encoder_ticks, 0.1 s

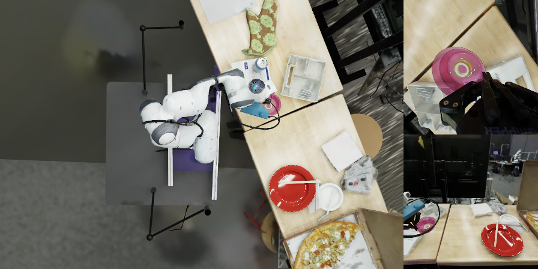R joints -2 -52 47 -165 29 128 -56, 281 187 114, 22 -12 -97, -93 29 -24, 3. Camera -68 25 1988, 3 -1 -100, 100 1 3
2029,1453,2588,173,2379,3502,1412,3

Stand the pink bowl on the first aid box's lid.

2025,1489,2696,253,2420,3485,1535,0
